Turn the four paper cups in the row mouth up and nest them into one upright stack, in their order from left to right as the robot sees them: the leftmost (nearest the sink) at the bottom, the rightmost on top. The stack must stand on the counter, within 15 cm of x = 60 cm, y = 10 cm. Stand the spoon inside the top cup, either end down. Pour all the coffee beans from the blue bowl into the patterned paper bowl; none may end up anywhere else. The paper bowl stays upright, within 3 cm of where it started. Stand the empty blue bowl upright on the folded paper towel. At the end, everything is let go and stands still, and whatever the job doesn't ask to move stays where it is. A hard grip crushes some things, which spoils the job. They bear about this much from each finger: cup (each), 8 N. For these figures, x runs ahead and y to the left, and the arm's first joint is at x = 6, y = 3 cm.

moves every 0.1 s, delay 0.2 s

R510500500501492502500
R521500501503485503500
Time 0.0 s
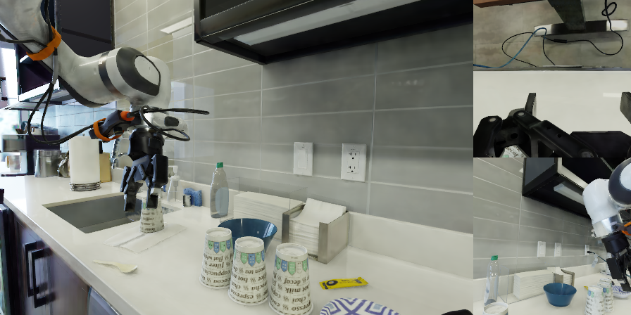C505 R454544386501592461427528563084e405442309

R531499501504479504500
R537499500505476505500
R539500499505474505500
R539500499505474505500
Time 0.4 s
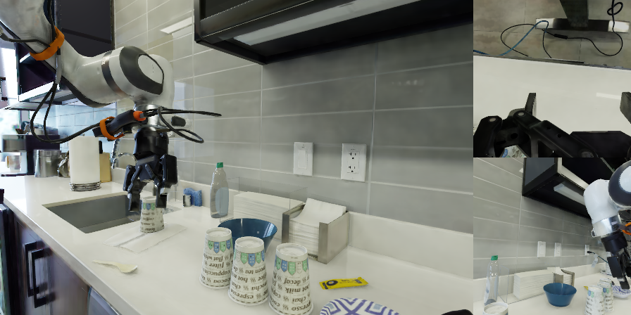C505 R458544386503593464419523553084e406442309

R538501499505473505500
R537501499505473505500
R537501499505473504500
R537501499505473504500
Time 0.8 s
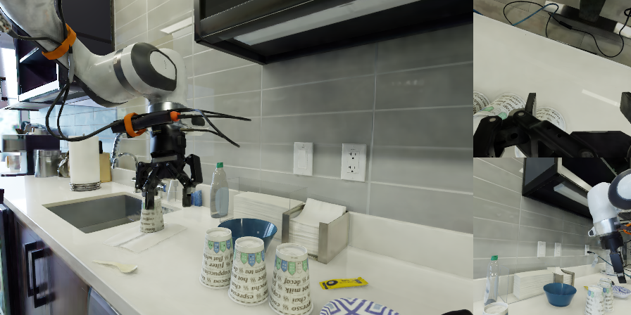C505 R469543387506595470407516532084e407441308

R537501499505473504500
R538502498505473504500
R538501499505473504500
R538501499504473504500
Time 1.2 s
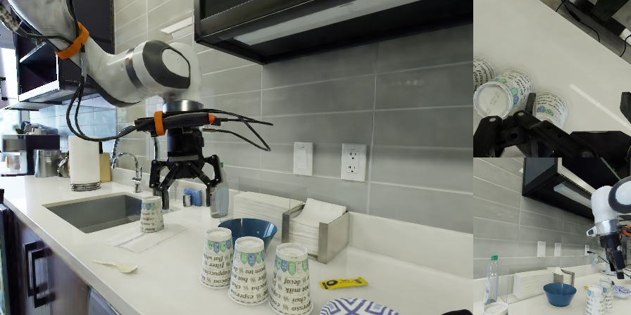C505 R479543387508597477401510507084e409441308

R538500500504473505500
R539500502504473505500
R539499503505473505500
R538500504506474506500
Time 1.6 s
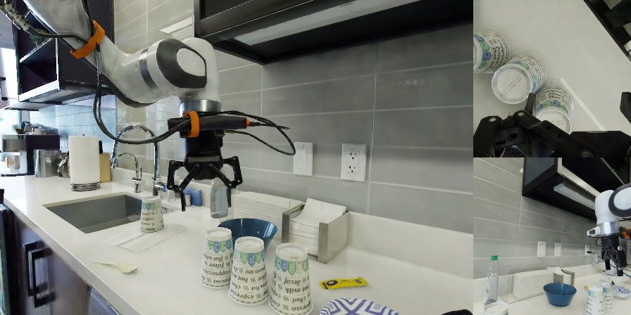C505 R491543387509598484403505478084e412441309

R537500505506474506500
R537500505506474506500
R536500506506475506500
R532500506505478505500
